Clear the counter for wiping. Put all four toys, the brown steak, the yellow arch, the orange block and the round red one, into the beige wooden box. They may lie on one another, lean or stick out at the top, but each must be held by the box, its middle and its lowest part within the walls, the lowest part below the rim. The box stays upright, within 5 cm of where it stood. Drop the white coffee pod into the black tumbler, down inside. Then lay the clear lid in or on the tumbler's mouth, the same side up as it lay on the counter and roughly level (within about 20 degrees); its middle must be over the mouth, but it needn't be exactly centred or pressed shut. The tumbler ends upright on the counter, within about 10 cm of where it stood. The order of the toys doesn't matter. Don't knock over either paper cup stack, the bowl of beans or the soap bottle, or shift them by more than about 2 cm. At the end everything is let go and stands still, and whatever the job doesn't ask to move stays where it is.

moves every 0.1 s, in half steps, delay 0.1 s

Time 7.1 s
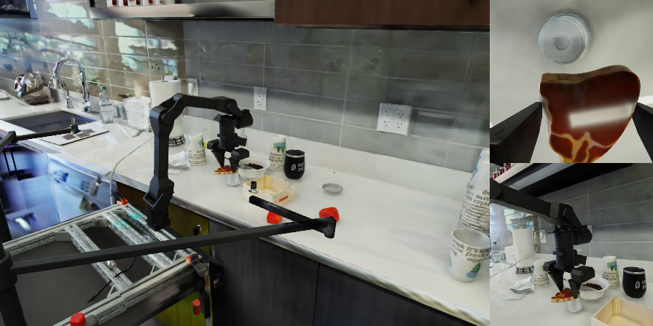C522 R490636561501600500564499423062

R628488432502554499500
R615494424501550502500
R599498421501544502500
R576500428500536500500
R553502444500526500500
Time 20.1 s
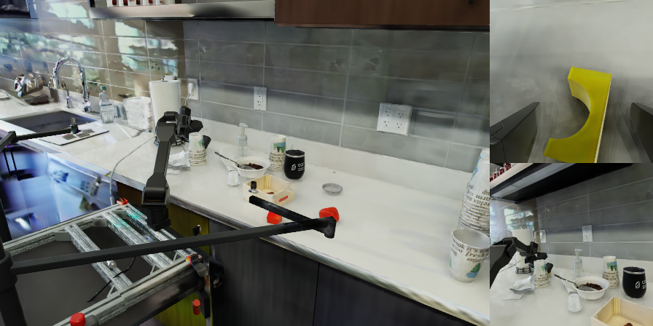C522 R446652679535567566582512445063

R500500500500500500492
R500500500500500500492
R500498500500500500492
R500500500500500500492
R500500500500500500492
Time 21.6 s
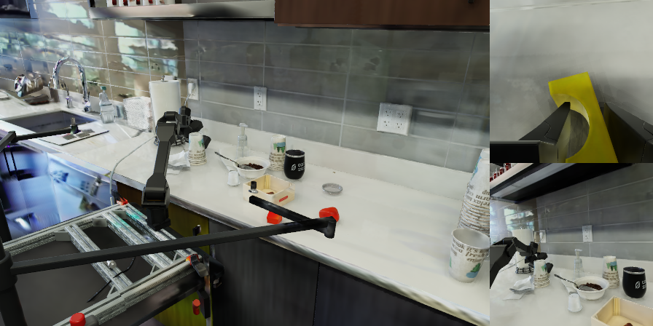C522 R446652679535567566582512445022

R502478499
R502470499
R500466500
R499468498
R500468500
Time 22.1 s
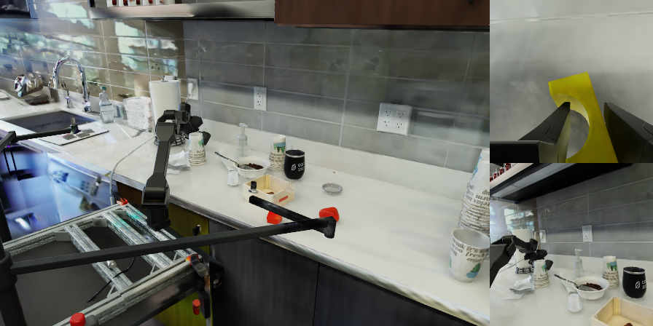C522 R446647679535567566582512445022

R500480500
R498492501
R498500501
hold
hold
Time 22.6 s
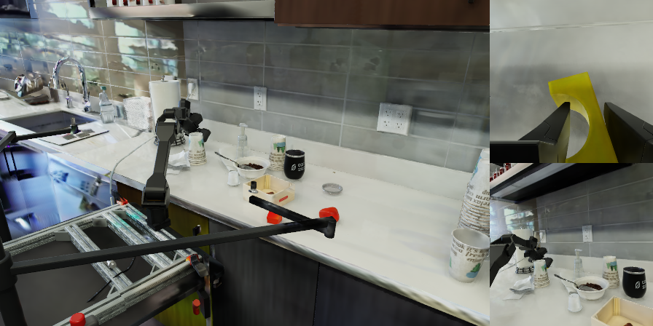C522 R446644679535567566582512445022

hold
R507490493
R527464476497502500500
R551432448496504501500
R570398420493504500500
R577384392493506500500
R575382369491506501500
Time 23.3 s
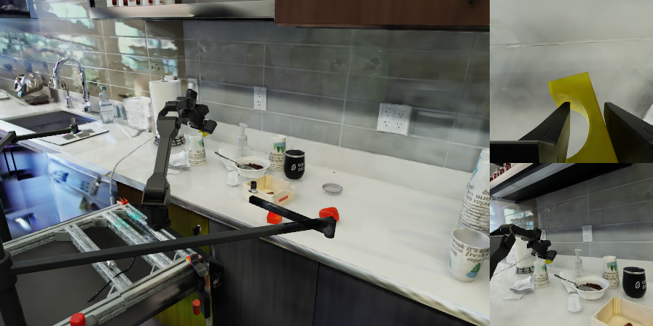C522 R457628668536569563581510442022

R568384352493506500500
R556396346492506503500
R541412349494506502500
R526434365494506502500
R513456395494504502500
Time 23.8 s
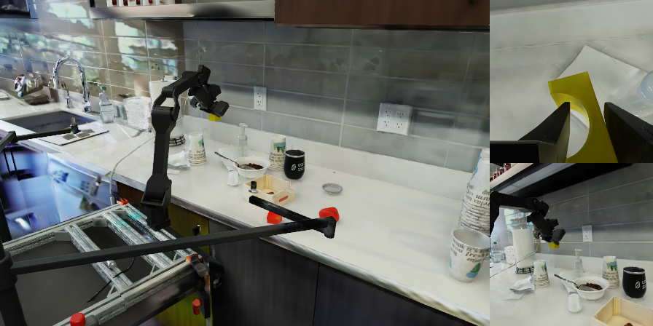C522 R472601632539573556577508437022

R506472436
R500490476
R499500496
hold
hold
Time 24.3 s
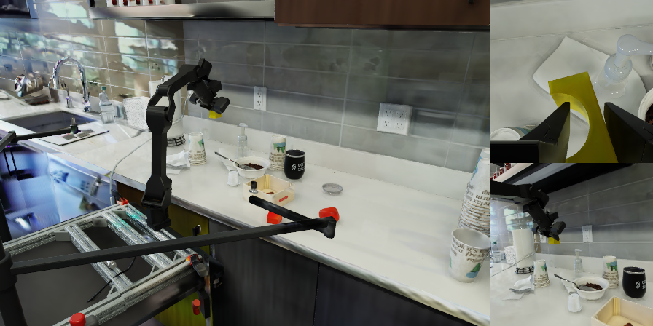C522 R474596621539574554576507436022

hold
R508504497
R528514484498504501500
R559528469495506504500
R585538451494508505500
R606550428492512506500
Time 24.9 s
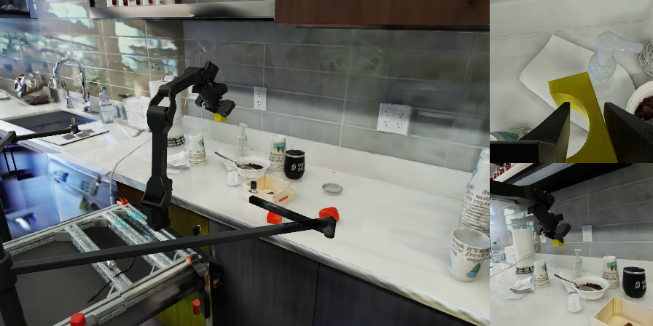C522 R482599616539576552574507433022

R612558409493512507500
R617564388493514507500
R611566373496514508500
R600566361499516508500
R585566355500516510500
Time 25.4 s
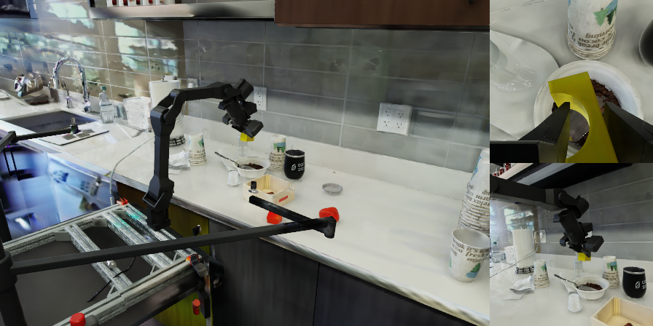C522 R510615589539581543565509424022

R567562358501514509500
R549556363505514506500
R534546377505514504500
R521538399505510504500
R512526427504508502500
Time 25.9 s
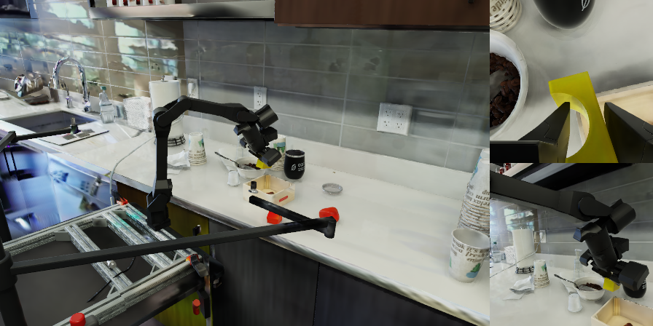C522 R524629555539583540553515417022

R506516456
R500506483
hold
hold
hold
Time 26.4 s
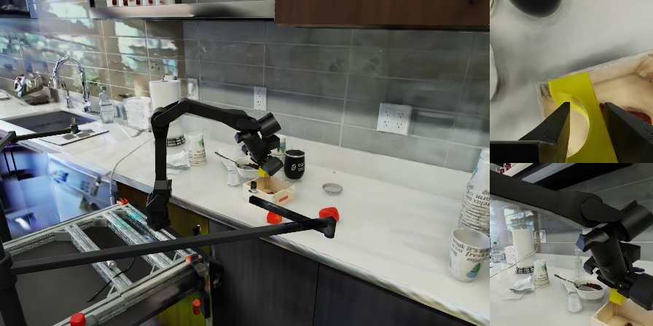C522 R525631548540582541551517416022

hold
R501512502
R503520500
R500528500
R500526500
R500522500
R500520500
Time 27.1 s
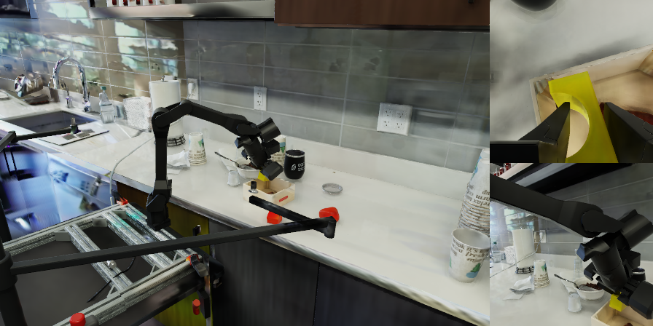C522 R525636548540582541551517416022

R500516500
R500514500
R503514500
R500514500
R500512500
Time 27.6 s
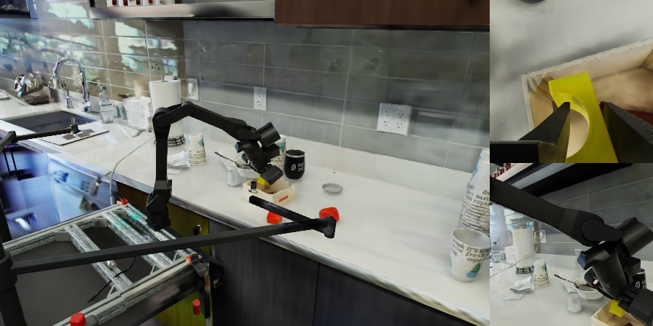C522 R525640548540582541551517416022

R500512500
R500510500
R500510500
R500510500
R500510500
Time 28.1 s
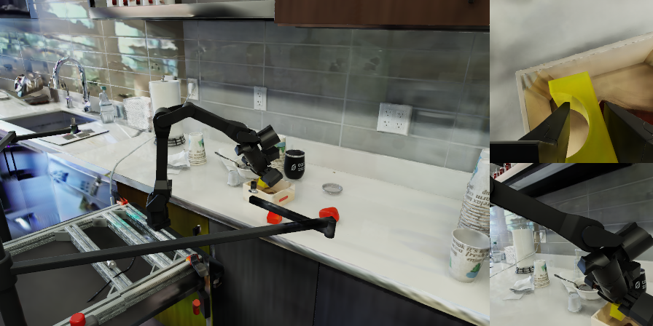C522 R525642548540582541551517416022

R500510500
R500510500
R500512500
R500510500
R500510500
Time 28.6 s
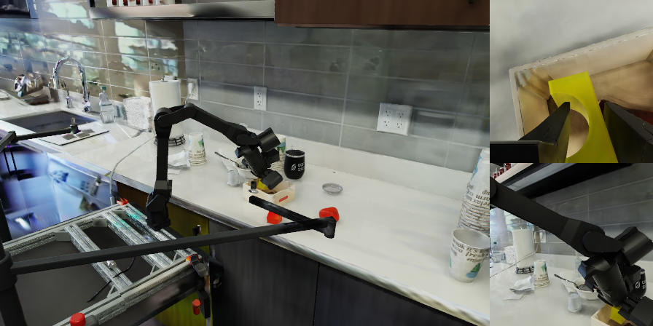C522 R525644548540582541551517416022

R500510500
R500506500
hold
hold
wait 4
R500500500500500500514
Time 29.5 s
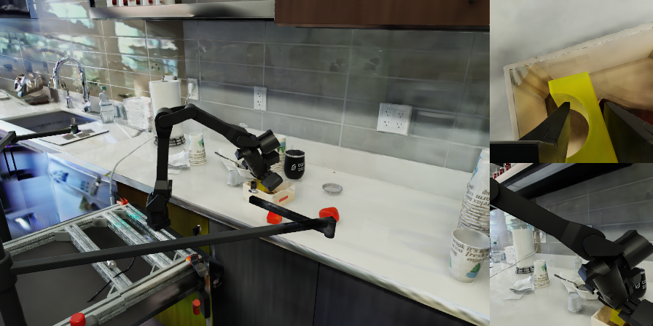C522 R525646548540582541551517416022

R500500500502500499513
R500500500502500499509
hold
hold
hold
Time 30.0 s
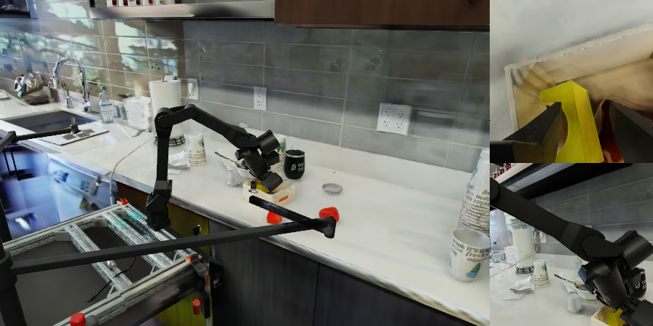C522 R525646548540582541551517416034

hold
R498488501
R499476498
R500468500
R500468500
R498468501
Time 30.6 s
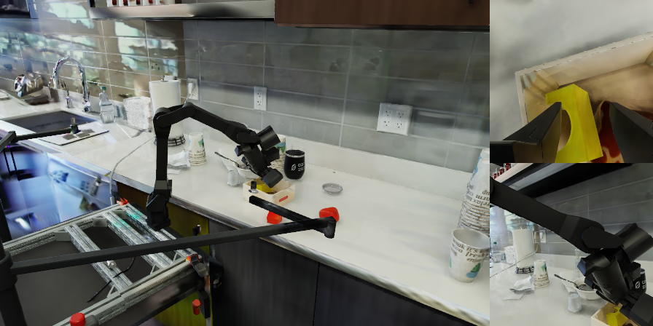C522 R525641548540582541551517416034

R498470501
R498472501
R497470500500500500540
R494470499500500500540
R493468497500500500528
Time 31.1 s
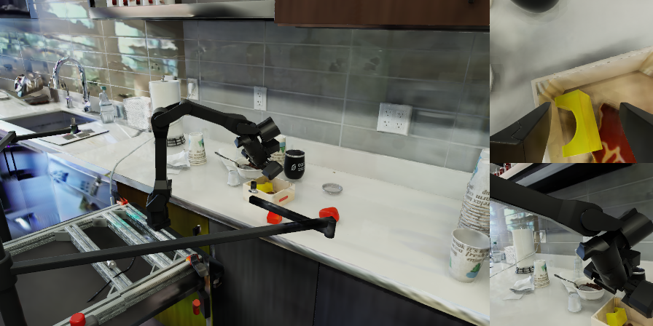C522 R525634548540582541551517416059

R493470497500500500507
R494470499
R494470499
R492470499
R494476499
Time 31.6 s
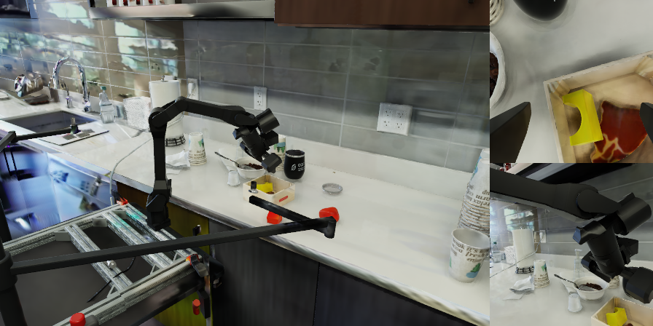C522 R523627547540582541551517416078

R496476498
R494472499
R494468499
R494470499
R493472497
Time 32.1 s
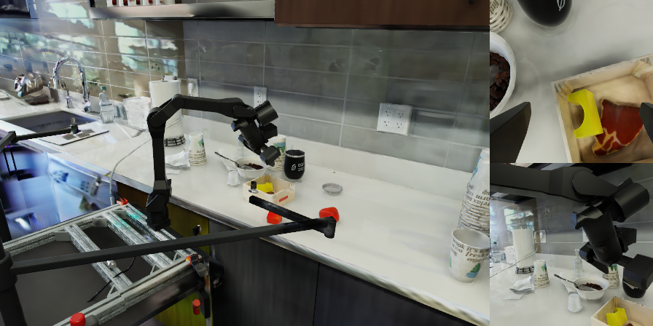C522 R522620547540582541551517416078

R492470499
R493470497
R494476499
R497488500
hold
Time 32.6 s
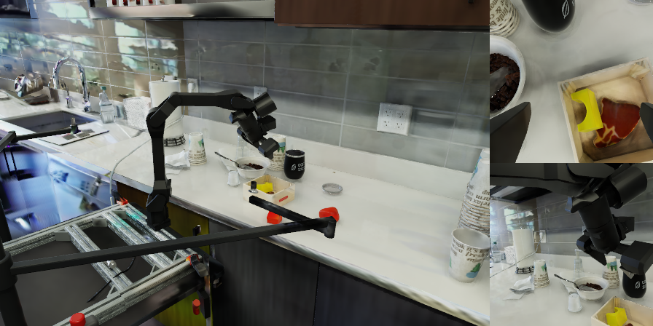C522 R521614546540582541551517416078

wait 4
R503504493500504503500
R512516476498518511500
R524532451498536524500
R530548426496552535500
R530560409493564542500
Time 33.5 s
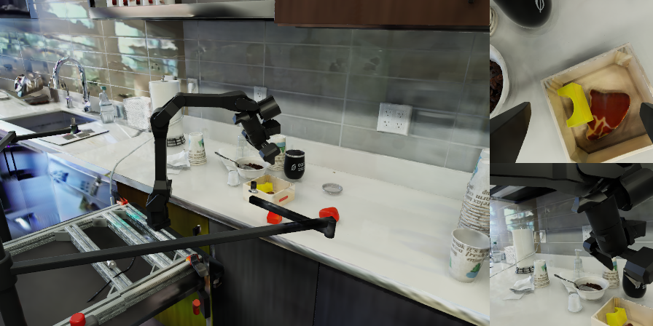C522 R523618540537587533535520408078

R525566395493572545500
R516568389490576544500
R508566388489574543500
R499560397488568538500
R494550410489558533500
